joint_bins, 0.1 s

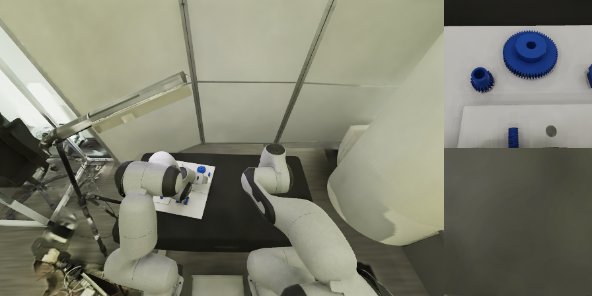R joints 1 -38 1 -159 1 121 45, 332 -240 307, 1 0 -100, 2 -100 0, 78. L joints -13 30 3 -140 12 197 36, 538 136 60, 44 -11 -89, -23 -97 1, 26. Camera -121 -32 1116, 66 -2 -75, -3 -100 0

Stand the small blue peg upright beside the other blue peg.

128 128 128 128 128 128 128 255 128 132 128 130 127 132 128 92
